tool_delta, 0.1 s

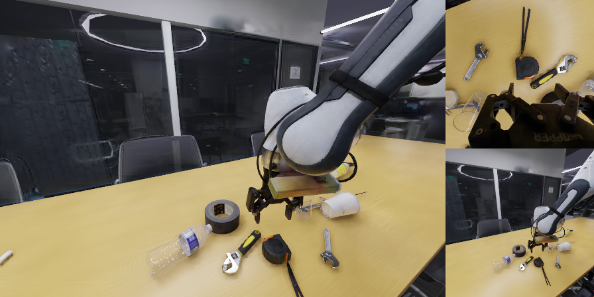R 133 330 377, -1 100 2, -99 -1 -16, 84. Camera 441, -1 30 95, 100 2 0

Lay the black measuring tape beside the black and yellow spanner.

R509493496501502498500
